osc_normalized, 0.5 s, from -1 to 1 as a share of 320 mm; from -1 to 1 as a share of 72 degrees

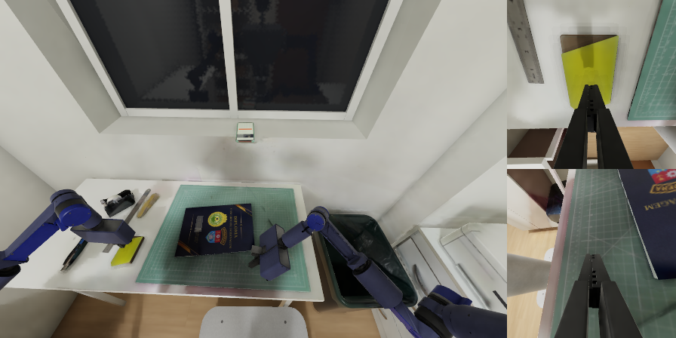R 339 5 48, -17 65 -74, 97 -1 -24, 0. L 399 495 61, 0 0 -100, -5 -100 0, 0. Base. Camera 131 0 713, 72 0 -69, 1 -100 0

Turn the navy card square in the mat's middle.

[0.033, 0.206, -0.017, -0.363, -0.090, 0.146, 1.00, 0.000, 0.000, 0.000, 0.000, 0.000, 0.000, 1.00, 0.000, 0.000, 0.000]
